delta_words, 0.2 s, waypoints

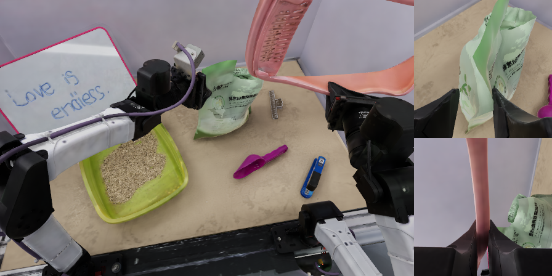R 278 384 395, 24 13 96, 4 99 -15, 9. L -12 501 516, 62 24 75, 78 -5 -62, 40. Camera 749, 0 82 57, 100 0 0

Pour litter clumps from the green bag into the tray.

R left 1 up 1 tipaway 0 close 8 L right 14 up 28 tipaway 2 cw 1 tipright 7 close 1
